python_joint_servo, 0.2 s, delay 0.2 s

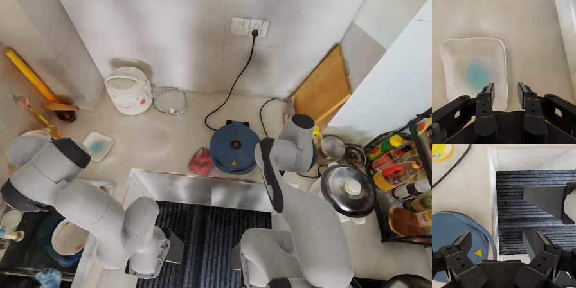R joints -1 -41 -1 -154 0 112 45, 322 -265 507, -3 2 -100, -100 2 3, 85. L joints 66 21 -10 -125 -30 149 143, 360 713 298, 32 -9 -94, -90 26 -34, 34. Camera -93 -34 1405, 48 3 -88, 10 -99 2
right.servo_j([-0.010, -0.709, -0.015, -2.689, 0.006, 1.951, 0.780])
right.gripper.move(0.085)
left.servo_j([1.144, 0.364, -0.178, -2.189, -0.528, 2.595, 2.493])
left.gripper.move(0.034)

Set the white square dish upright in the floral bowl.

left.servo_j([1.129, 0.509, -0.206, -2.140, -0.551, 2.700, 2.511])
